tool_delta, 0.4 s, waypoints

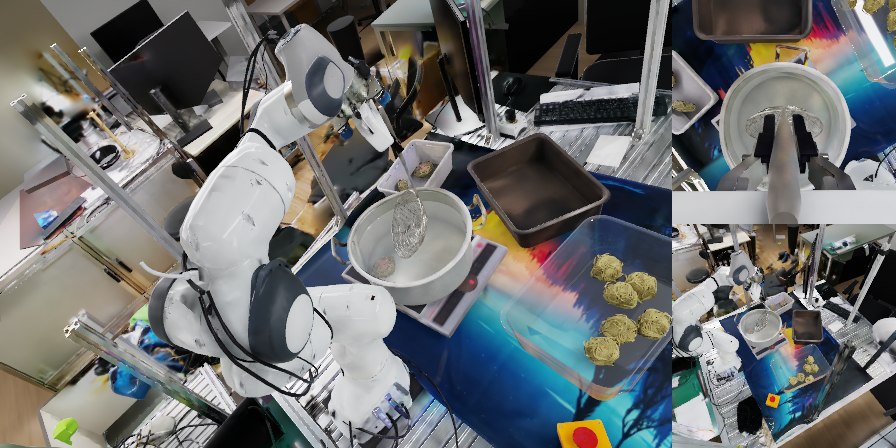R -79 547 766, 33 94 7, 18 0 -98, 12. Camera 1006, -27 66 70, 93 38 0

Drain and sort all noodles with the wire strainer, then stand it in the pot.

R492499522500500500488
